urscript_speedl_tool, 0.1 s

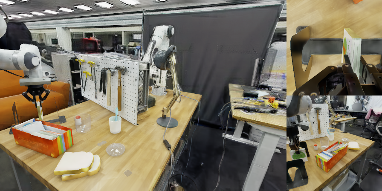R -624 347 800, -2 100 -4, -83 -3 -56, 17. Camera 481, 1 31 95, 100 -4 0

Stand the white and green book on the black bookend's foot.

speedl(in_tool([0.000, 0.000, 0.000, 0.00, 0.00, 0.00]), a=5)
rq_move(255)
